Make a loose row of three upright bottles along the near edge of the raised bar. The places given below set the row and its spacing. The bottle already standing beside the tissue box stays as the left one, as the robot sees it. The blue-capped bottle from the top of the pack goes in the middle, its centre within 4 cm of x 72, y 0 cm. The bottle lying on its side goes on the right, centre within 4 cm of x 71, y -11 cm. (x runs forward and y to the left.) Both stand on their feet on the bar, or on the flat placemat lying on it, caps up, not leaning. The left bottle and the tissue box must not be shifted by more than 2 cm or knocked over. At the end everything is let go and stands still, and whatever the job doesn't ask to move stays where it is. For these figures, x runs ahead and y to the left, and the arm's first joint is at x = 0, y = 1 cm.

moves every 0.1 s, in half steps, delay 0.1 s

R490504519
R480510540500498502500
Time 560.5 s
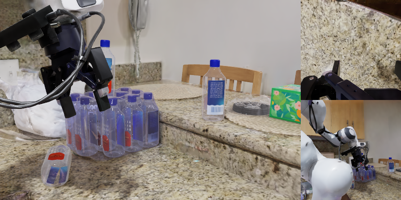C512 R472537388529595492422529555087e410449283

R457518582497486508500
R439526620496476516500
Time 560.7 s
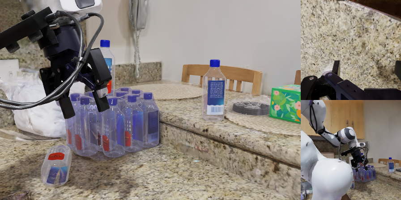C512 R471538390530595492420529553087e411448285

R424536653491464525500
R415544672484452533500
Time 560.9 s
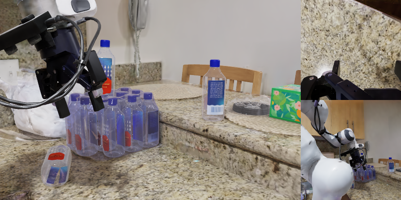C512 R466539399528596494416527546087e415444291

R412552682480446536500
R412558688476444538500
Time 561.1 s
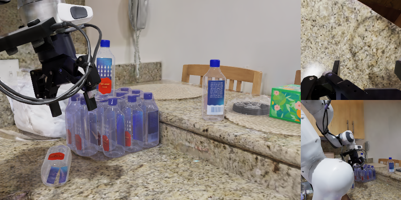C512 R459542410522597494409523533087e422440302

R414562690474444537500
R416564690472444535500
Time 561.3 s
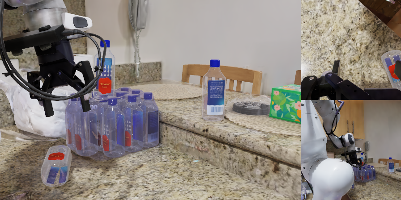C512 R452546422515599491403516519087e430438316

R420566687469444531500
R421568681467446527500
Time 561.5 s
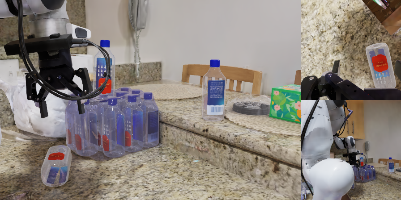C512 R446551434510599488401510504087e438439331

R430562666472460521500
R438558652478472516500
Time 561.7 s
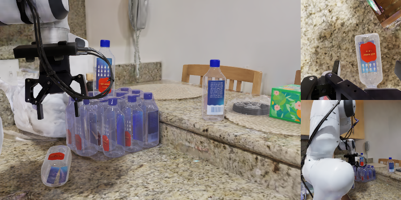C512 R440556446506598482401505491087e445443346

R455544620485484508500
R468528593489492505500
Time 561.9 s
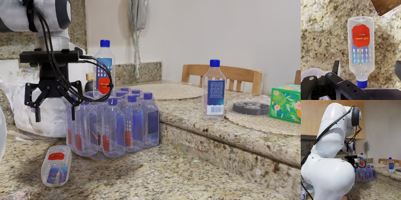C512 R436560455504598479401501485087e450449358

R484510559494496501500
R496496536
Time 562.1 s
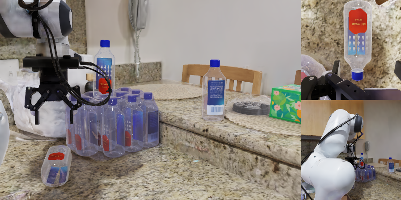C512 R433563460503597477401499483087e451454364

R504490519
R507486509
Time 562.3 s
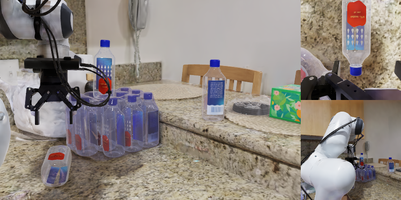C512 R433563462502597477401498483087e452455366

R508488505
R506490503
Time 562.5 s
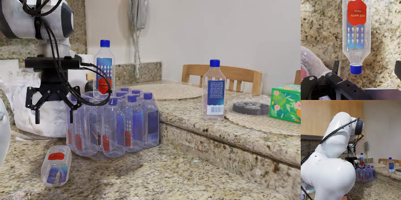C512 R433563462502597477401499483087e452455366

R504494502
R502498502
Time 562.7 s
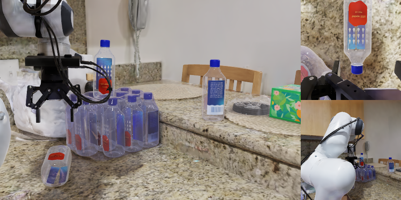C512 R433562462503597476401499483087e452455366

hold
hold
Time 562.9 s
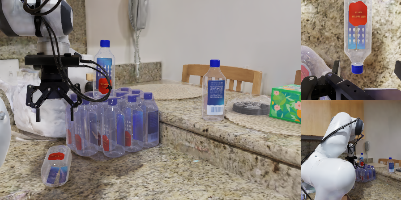C512 R433562462504597476401500483087e451456366

hold
hold
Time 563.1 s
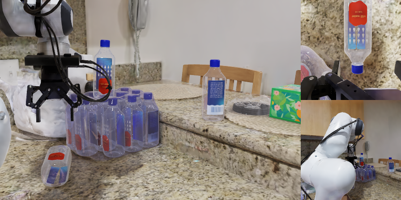C512 R433562462504597476401500484087e452456366

hold
hold
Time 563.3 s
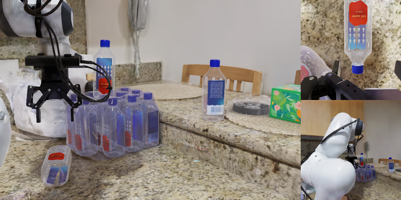C512 R434562462504597476401500484087e452456367

hold
R503516486501500494500
R507534473501500490500
R511566457502500482500
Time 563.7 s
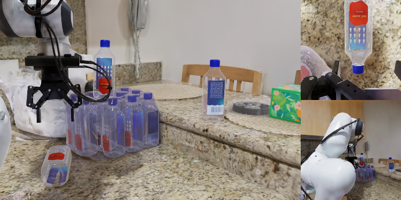C512 R434563462506597475401502484087e451456367

R512590445505500476500
R514606447506500481500
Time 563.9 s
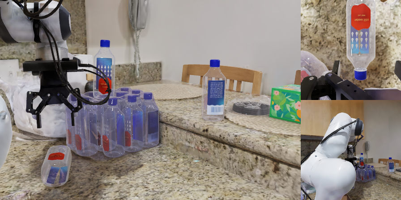C512 R435569459511596475402507484087e451456367

R513612451505498488500
R514596463506498497500
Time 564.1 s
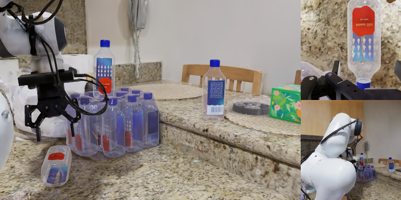C512 R436577455516596475402512484087e450457367

R515580473
R510550485
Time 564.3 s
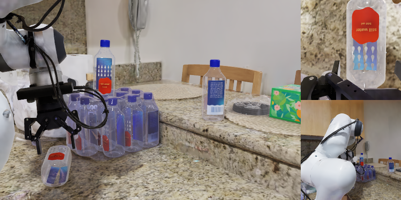C512 R437583453517595475402513483087e450457368

R505526492
R498510496
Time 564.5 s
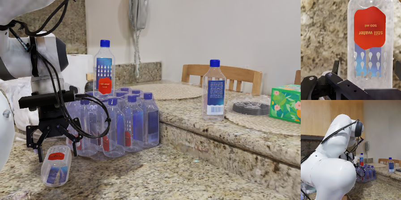C512 R438586452516595475402512483087e451458369

R498504498
R498502498
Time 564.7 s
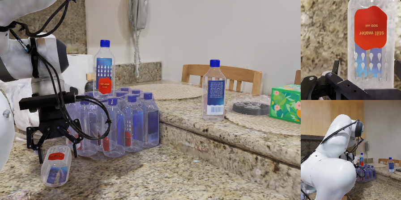C512 R438586452516596475402512483087e451458369

R498502498
R498502496
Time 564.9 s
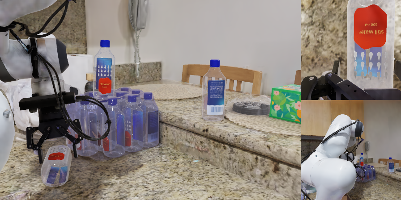C512 R437587452516596476402512483087e451458369

R501500494
R503496492
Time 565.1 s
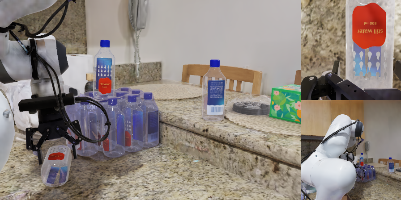C512 R437588452516596477402512483087e451458369

R503494494
R502492496
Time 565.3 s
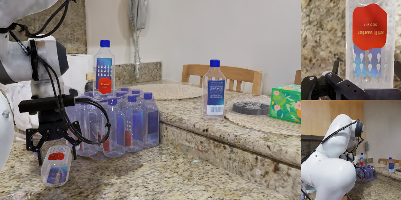C512 R438588452516596478402512483087e451458368

R500494498
R498496500
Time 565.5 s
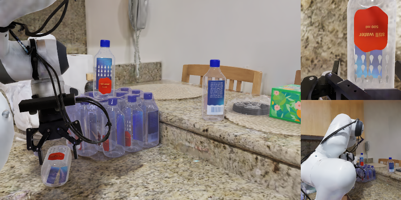C512 R438587452516596478402512483087e451457368

hold
hold
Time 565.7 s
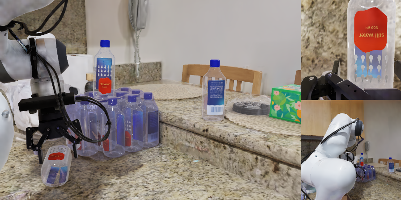C512 R438586451516596478402512483087e451457368

hold
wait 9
R498502500498500500460
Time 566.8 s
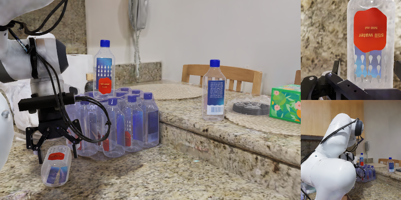C512 R438586451516596478402512483087e451457368

R498502500498500500460
R498502500498500500460
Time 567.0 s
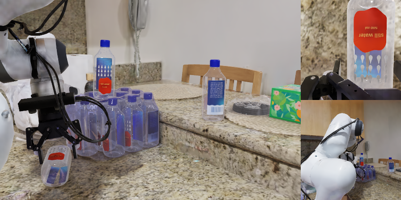C512 R438586451516596478402512483075e451457368

R500502502498500500460
R500500502498502500460
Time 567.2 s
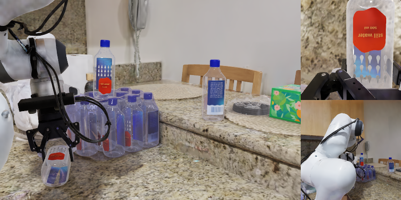C512 R438586451516596478402512483063e451457368

R500502500498502500460
R500502500498502500460
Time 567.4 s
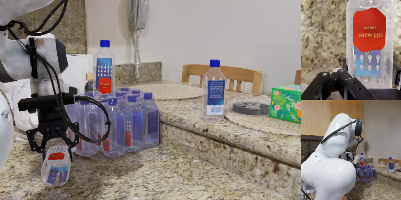C512 R438586451516596478402512483063e451457368

R503482492498502500460
R504462482
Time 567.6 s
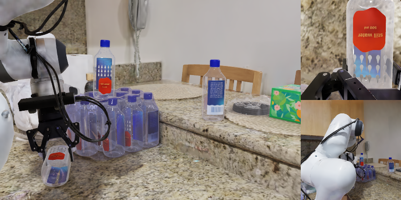C512 R438586451516596477402512483063e451457368

R512420465
R520380448502500500490
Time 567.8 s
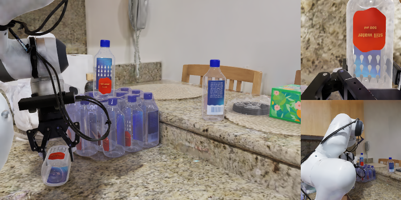C512 R438585450516596476402512484063e451456367

R548346431502488500490
R574332413504476498490
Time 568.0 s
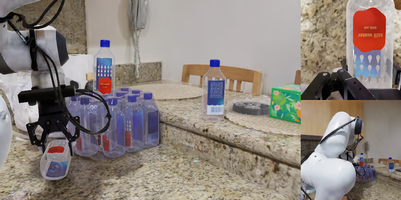C512 R439576449515596476402511484063e450452361

R610346407504466498490
R634368408504460498490
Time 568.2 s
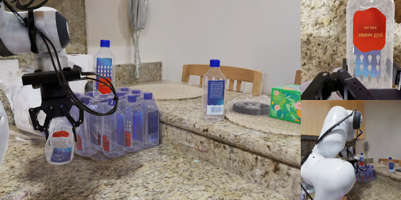C512 R446565445517596477403511477063e448446353

R656402414512456501490
R667428423521456506490
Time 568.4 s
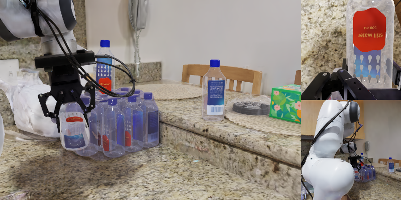C512 R457556440519596480406511467063e446442344

R664446437542456519490
R657454444558458526490
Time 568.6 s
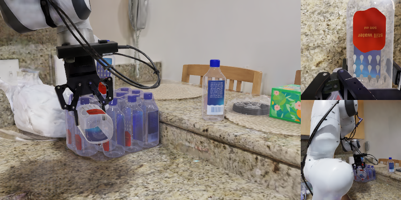C512 R470552436516598487410509458063e444439336

R652454448569470531490
R648450447573478532490
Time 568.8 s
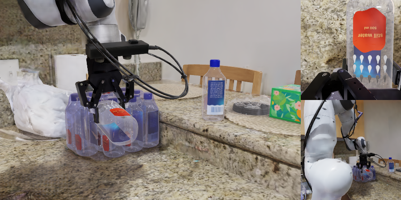C512 R481550434505600503413506451063e443438328

R646448451577490534490
R645448457577498534490
